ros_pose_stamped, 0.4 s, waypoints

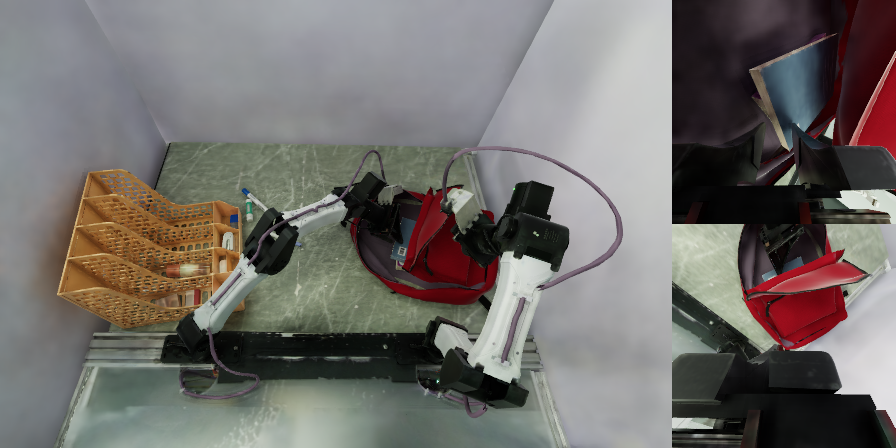R 163 -328 289, 50 24 -83, 70 -68 22, 0. L 323 -227 44, -6 -79 -61, -44 -53 73, 41. Camera -185 -18 960, 52 -2 -85, 0 -100 3
right_pose: {position: {x: 0.1633, y: -0.3277, z: 0.2886}, orientation: {x: -0.872, y: -0.397, z: -0.287, w: 0.005}}
right_gripper: {position: 0.0000}
left_pose: {position: {x: 0.3234, y: -0.2270, z: 0.0441}, orientation: {x: 0.871, y: -0.215, z: 0.072, w: 0.436}}
left_gripper: {position: 0.0413}

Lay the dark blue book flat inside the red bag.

right_pose: {position: {x: 0.1633, y: -0.3277, z: 0.2892}, orientation: {x: -0.871, y: -0.399, z: -0.285, w: 0.006}}
left_pose: {position: {x: 0.3182, y: -0.1983, z: 0.1168}, orientation: {x: 0.854, y: -0.228, z: 0.052, w: 0.464}}
left_gripper: {position: 0.0414}
